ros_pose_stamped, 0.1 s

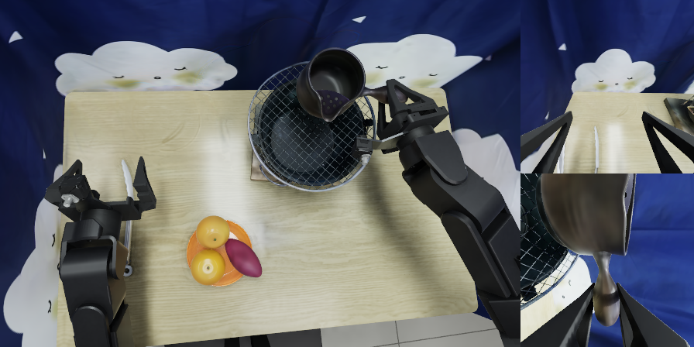R 519 -262 277, 95 16 -27, 27 4 96, 30. L 440 219 210, 93 -2 -36, -2 -100 0, 99. Camera 334 26 733, 14 -12 -98, -9 -99 10
right_pose: {position: {x: 0.5193, y: -0.2620, z: 0.2771}, orientation: {x: 0.516, y: 0.609, z: 0.460, w: 0.389}}
right_gripper: {position: 0.0304}
left_pose: {position: {x: 0.4398, y: 0.2191, z: 0.2105}, orientation: {x: 0.825, y: -0.008, z: 0.564, w: 0.007}}
left_gripper: {position: 0.0994}

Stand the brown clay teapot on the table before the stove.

right_pose: {position: {x: 0.5194, y: -0.2609, z: 0.2833}, orientation: {x: 0.515, y: 0.604, z: 0.464, w: 0.393}}
right_gripper: {position: 0.0000}
left_pose: {position: {x: 0.4400, y: 0.2191, z: 0.2108}, orientation: {x: 0.825, y: -0.008, z: 0.564, w: 0.007}}
